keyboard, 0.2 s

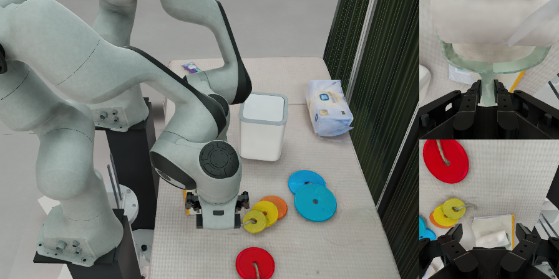R 11 858 646, 0 93 38, -100 0 0, 85. L -27 941 888, -9 92 39, -92 7 -39, 19. Camera 1002, -1 70 72, 100 1 0

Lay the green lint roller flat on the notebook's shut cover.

R> x1 L> a1 f18 w1 x19
